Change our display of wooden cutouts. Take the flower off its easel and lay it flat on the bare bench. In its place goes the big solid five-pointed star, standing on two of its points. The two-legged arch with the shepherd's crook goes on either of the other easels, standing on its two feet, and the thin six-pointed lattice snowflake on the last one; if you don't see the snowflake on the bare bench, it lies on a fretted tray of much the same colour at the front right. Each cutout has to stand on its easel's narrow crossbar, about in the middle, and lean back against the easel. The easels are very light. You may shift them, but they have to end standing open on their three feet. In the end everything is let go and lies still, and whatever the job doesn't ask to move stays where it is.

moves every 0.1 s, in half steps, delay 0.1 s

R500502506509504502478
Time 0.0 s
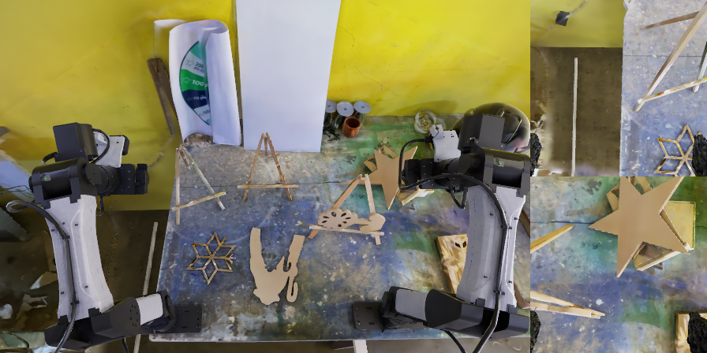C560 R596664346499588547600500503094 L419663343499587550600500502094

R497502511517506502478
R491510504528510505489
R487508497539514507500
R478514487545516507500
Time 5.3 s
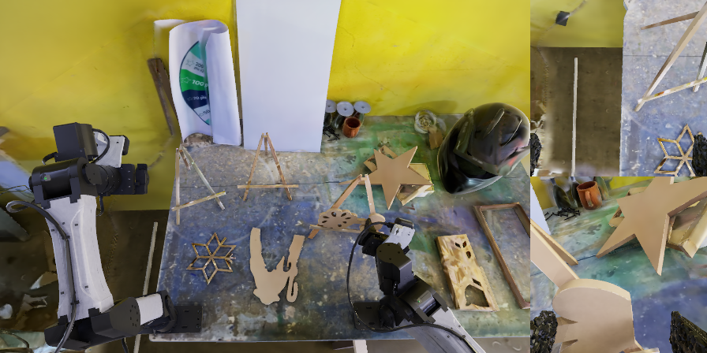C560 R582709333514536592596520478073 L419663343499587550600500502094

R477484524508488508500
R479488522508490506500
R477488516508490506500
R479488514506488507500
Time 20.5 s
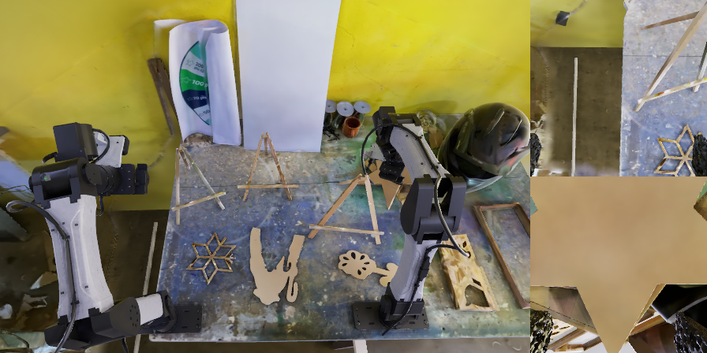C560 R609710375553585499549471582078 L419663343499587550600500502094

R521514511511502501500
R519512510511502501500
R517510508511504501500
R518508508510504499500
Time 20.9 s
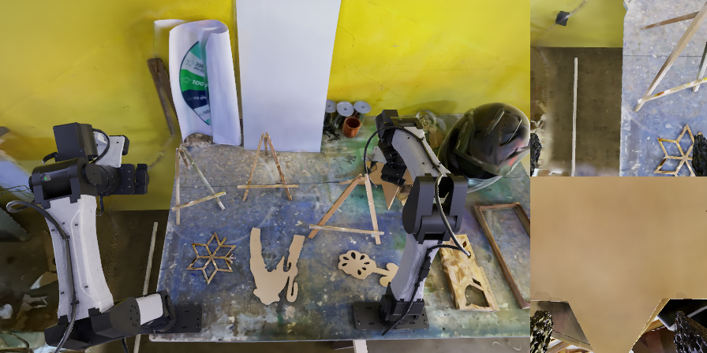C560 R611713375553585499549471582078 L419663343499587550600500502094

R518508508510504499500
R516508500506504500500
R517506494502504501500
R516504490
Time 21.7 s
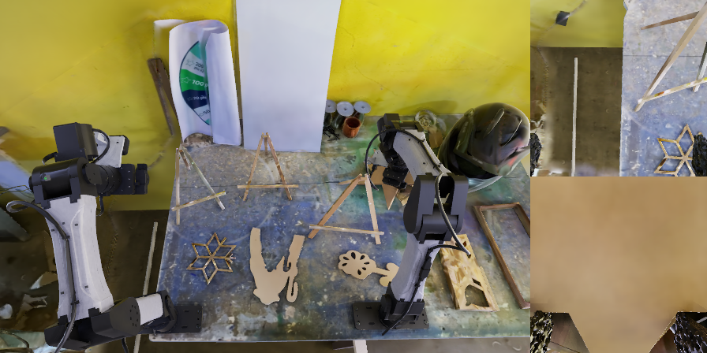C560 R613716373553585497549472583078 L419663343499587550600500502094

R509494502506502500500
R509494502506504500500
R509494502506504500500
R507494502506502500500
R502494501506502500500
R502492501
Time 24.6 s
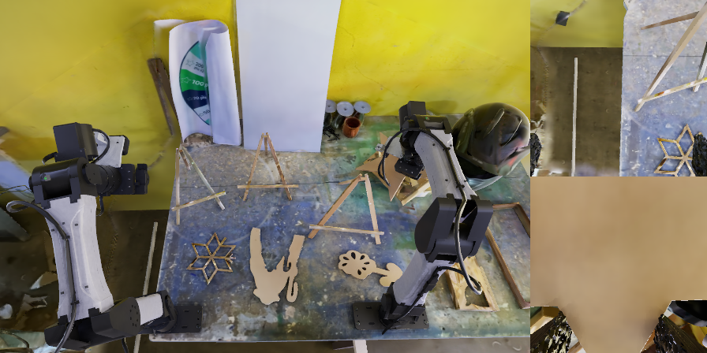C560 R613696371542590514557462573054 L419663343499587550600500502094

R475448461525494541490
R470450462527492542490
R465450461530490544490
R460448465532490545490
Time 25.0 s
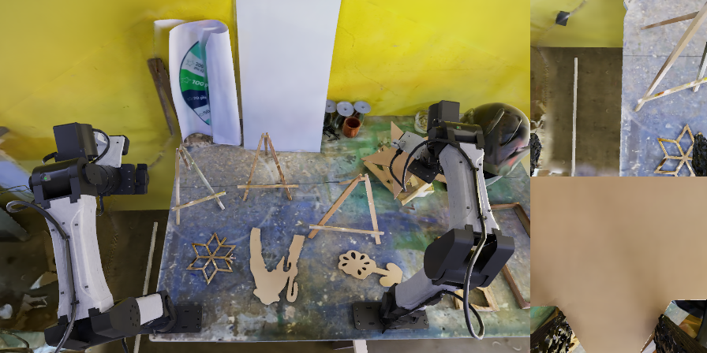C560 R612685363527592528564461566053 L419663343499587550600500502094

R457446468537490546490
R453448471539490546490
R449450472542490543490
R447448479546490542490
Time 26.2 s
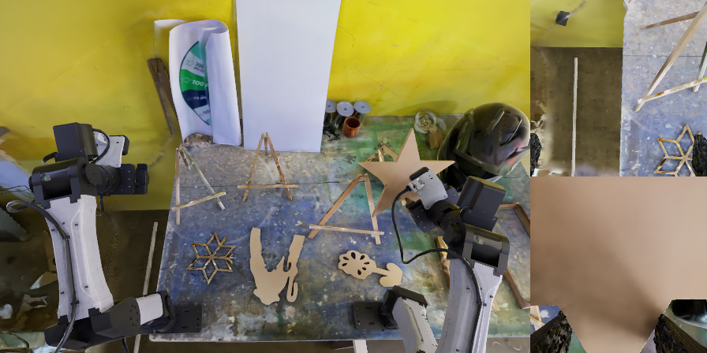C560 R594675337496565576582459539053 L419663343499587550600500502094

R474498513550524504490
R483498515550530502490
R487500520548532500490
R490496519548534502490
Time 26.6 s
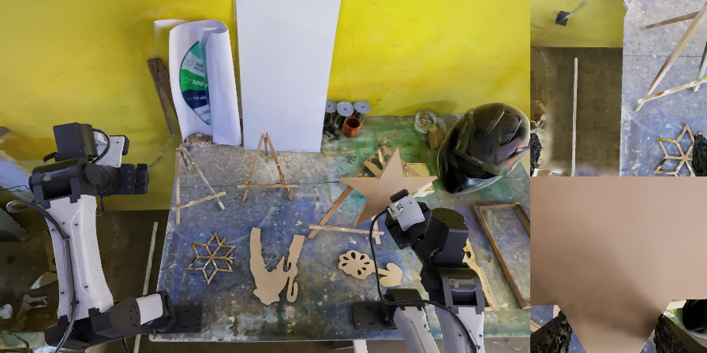C560 R584683333497552585582453532053 L419663343499587550600500502094

R488494519547534505490
R486494518546532509490
R484492519542528510490
R486492518538526513490
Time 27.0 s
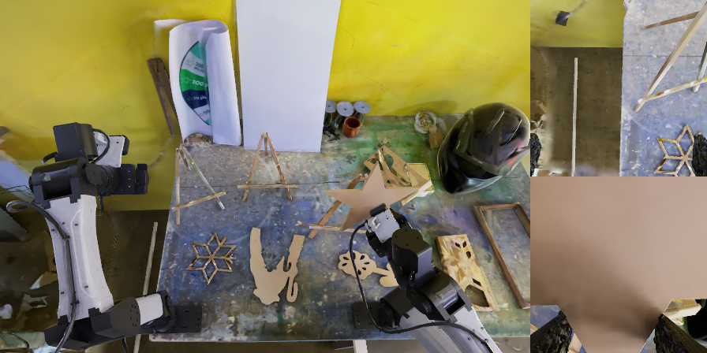C560 R577692332501542591580445525053 L419663343499587550600500502094

R497476519533524514490
R498474517529520517490
R491478515525516516490
R489482513520512515490
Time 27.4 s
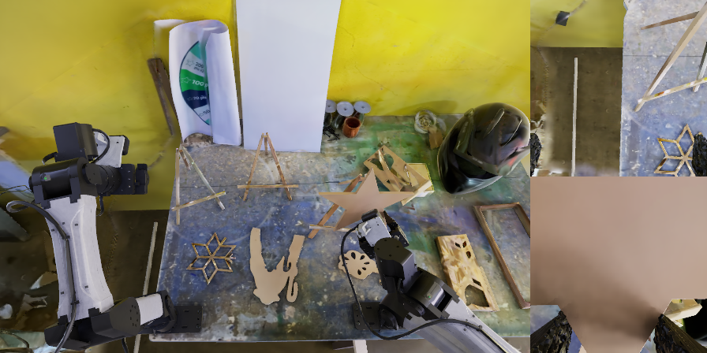C560 R575695333506534594580442516053 L419663343499587550600500502094

R486488512518510512490
R489490513516510513490
R486496512515510511490
R486496510515508511490
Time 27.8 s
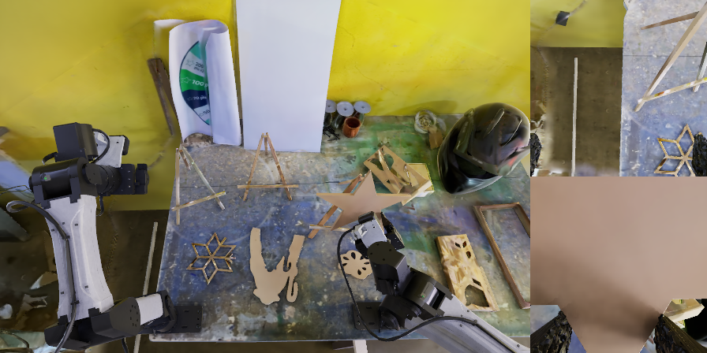C560 R573697333507531595580442513053 L419663343499587550600500502094

R486492510516510513490
R488488511516510513490
R490490511513510511490
R490492509511508512490
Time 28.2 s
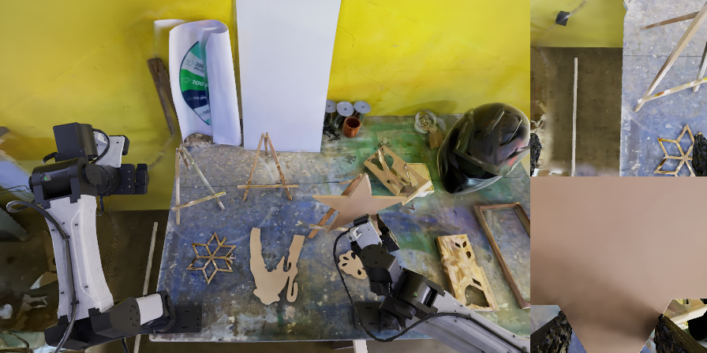C560 R571700333508529595580441512053 L419663343499587550600500502094

R489494507511506510490
R491492506511506510490
R494488508509506510490
R496484507509506512490
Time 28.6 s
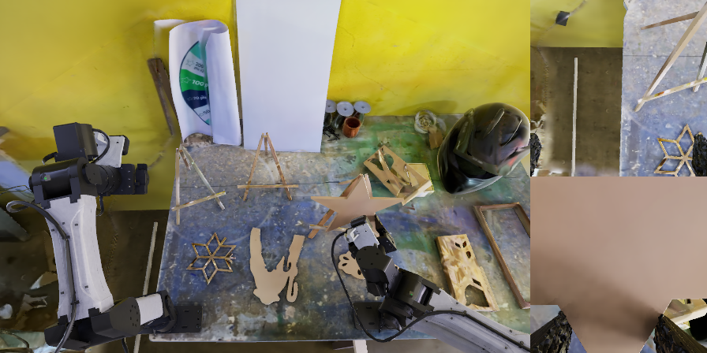C560 R570701333508529595579440511053 L419663343499587550600500502094

R496484507509506512490
R496482507509506512490
R496482507509506512490
R496484507509504510490
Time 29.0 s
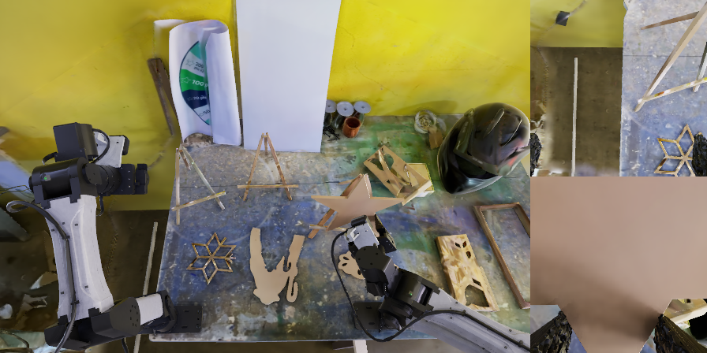C560 R571701333509528596580441510053 L419663343499587550600500502094

R495486505506502509490
R497492503505502505490
hold
hold
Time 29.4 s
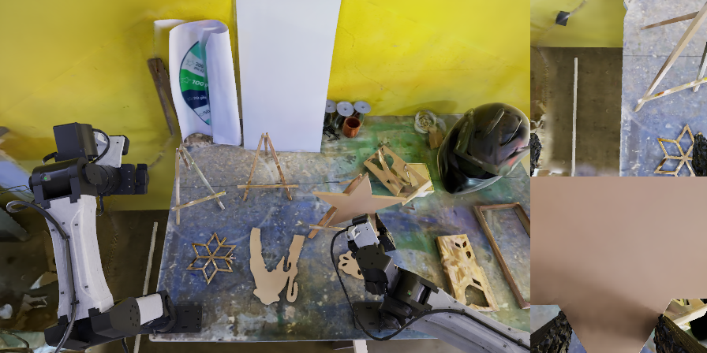C560 R570699334510525596582444506053 L419663343499587550600500502094

hold
hold
R497506505499496502490
R493508512499496504490
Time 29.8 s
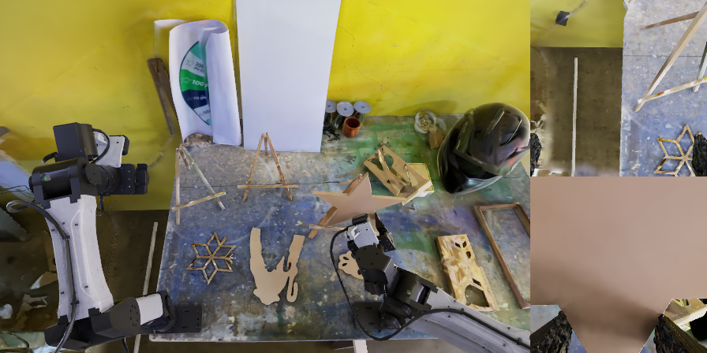C560 R570699334510525596583444506053 L419663343499587550600500502094

R492514517
R492518517
R493520512498494499490
R492516508498494499490
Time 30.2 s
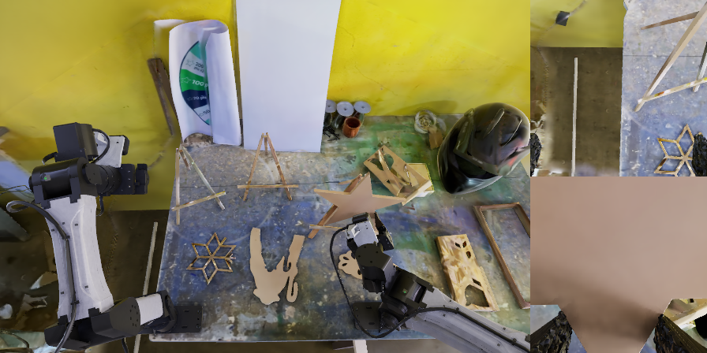C560 R571702335511525596584446504053 L419663343499587550600500502094

R491514506498494499490
R491514506498494499490
R493514506498492499490
R491514506498492499490
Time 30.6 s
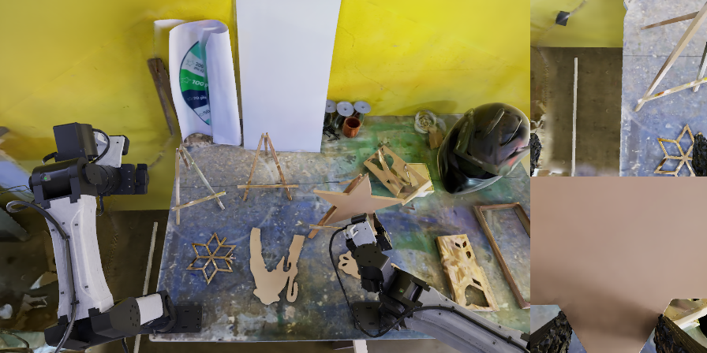C560 R571704336512525596584446504053 L419663343499587550600500502094

R493514506497492497490
R493512506497492497490
R493510504497494497490
R491506504497494497490
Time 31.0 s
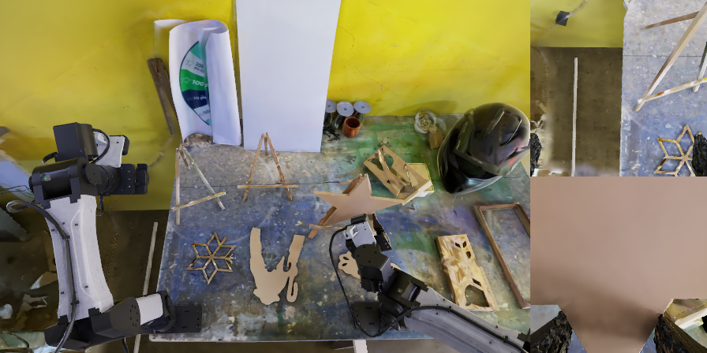C560 R571706336512525596584446504053 L419663343499587550600500502094

R491502504497494497490
R492500502497492497490
R492498502500492498490
R492498502500494498490
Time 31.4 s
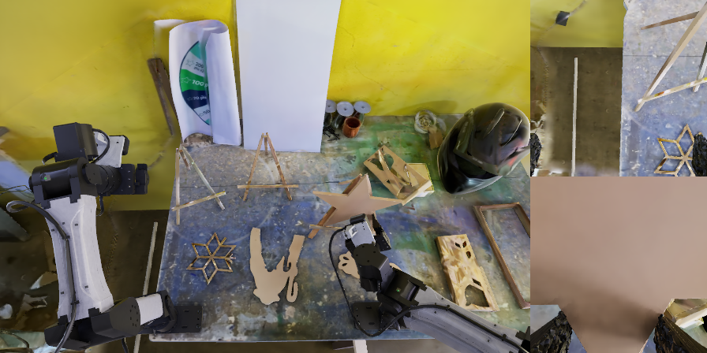C560 R571707337512526596583445505053 L419663343499587550600500502094

R494500501
R496500501
hold
hold
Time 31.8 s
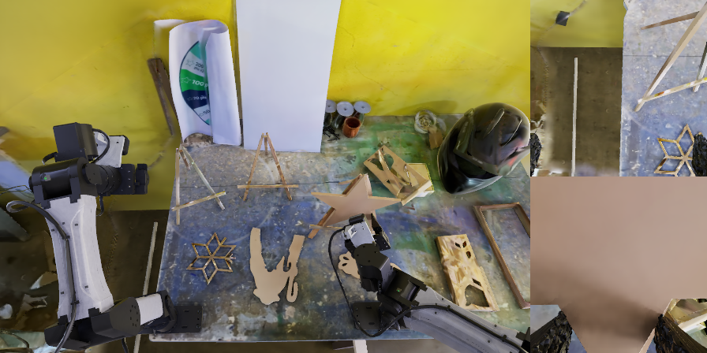C560 R570707337510526596583444507053 L419663343499587550600500502094

hold
hold
hold
R500500500500500500520
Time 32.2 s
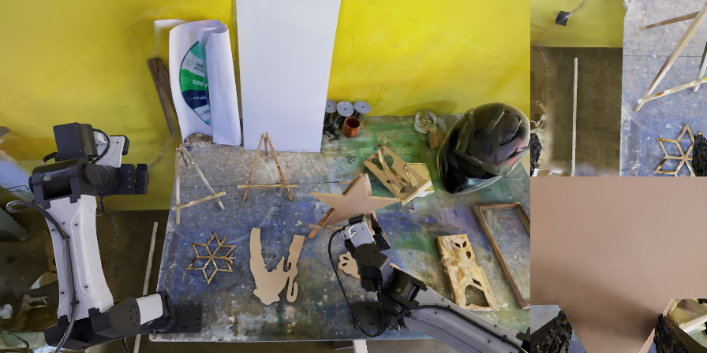C560 R570707337509526596583444507053 L419663343499587550600500502094

R500500500500500500520
R500500500500500500513
R502504500
R502506500
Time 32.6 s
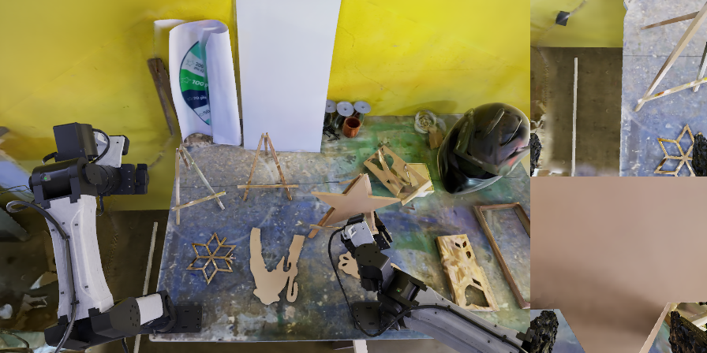C560 R570706337509525596583445506072 L419663343499587550600500502094

R502506500
R502506500
R501506498
R500506498
R500506498
R500506498
R500504498
R500504498
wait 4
R500502494
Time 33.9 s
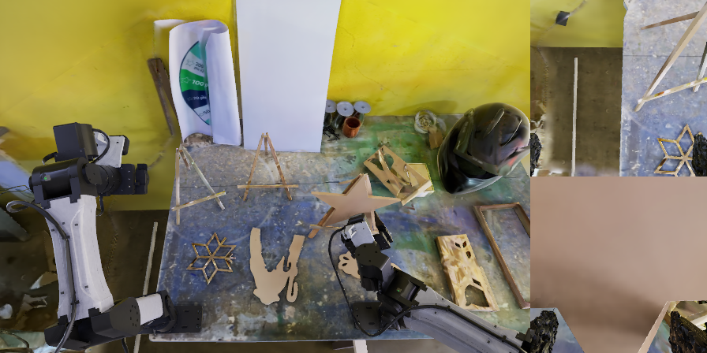C560 R570706337510525596583445506072 L419663343499587550600500502094

R499500490
R499496482
R501492473
R513488462500510500500
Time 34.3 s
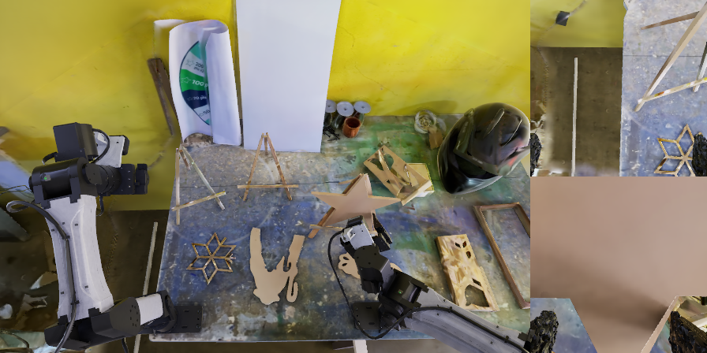C560 R569707335506527596582443510072 L419663343499587550600500502094

R523484455500516500500
R511476456496506491490
R498474461492498484490
R493482471488488476495
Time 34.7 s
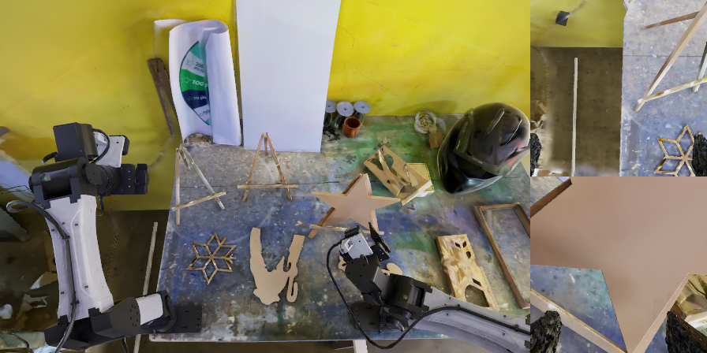C560 R566707328502531595579441518065 L419663343499587550600500502094

R489492480486482471500
R486496487486478471500
R472498489484468471500
R462498489482462472500
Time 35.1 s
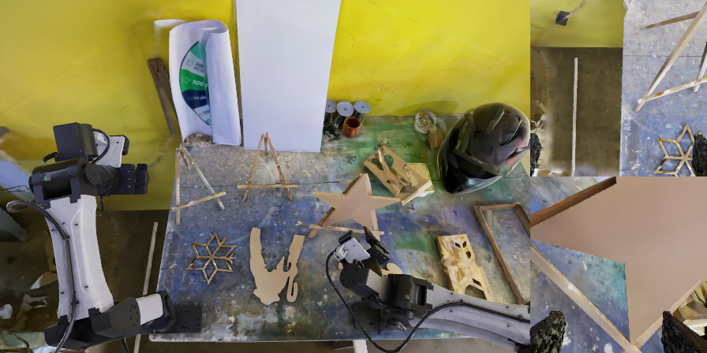C560 R564708325497539592568433530063 L419663343499587550600500502094

R458498490480460472500
R456496491480458472500
R457496493480458472500
R457500493480456472500
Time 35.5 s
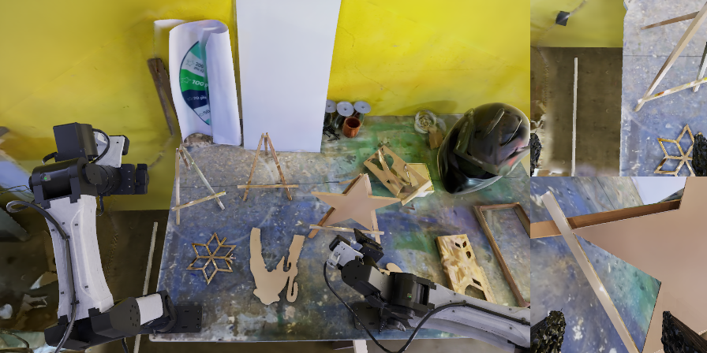C560 R558710323486549586550428549063 L419663343499587550600500502094

R454500491480456472500
R450498492481454474500
R448496491481454476500
R449496493481454476500
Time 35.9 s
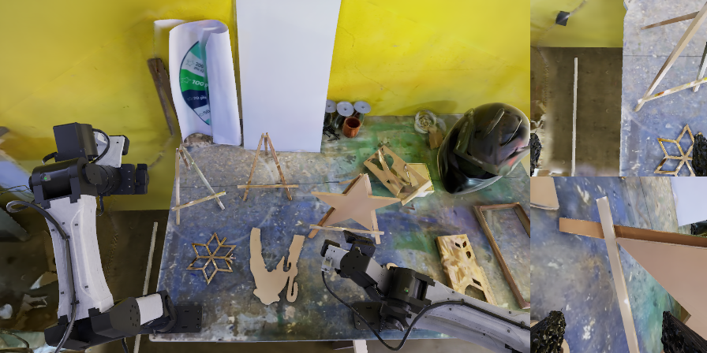C560 R554713321478562576526429565063 L419663343499587550600500502094

R449494493482454478500
R449492495482454478500
R449492495482454478500
R449494495480454478500
